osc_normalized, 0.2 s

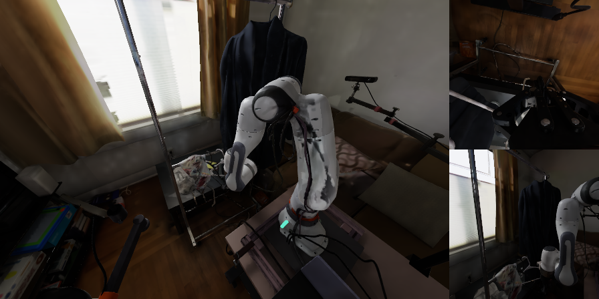R 373 124 251, 7 0 -100, -15 99 -1, 7. Camera -107 489 1069, 65 -44 -62, -56 -83 0

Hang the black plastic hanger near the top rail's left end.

[-0.173, -0.022, 0.178, -0.014, 0.117, -0.048, 1.00]
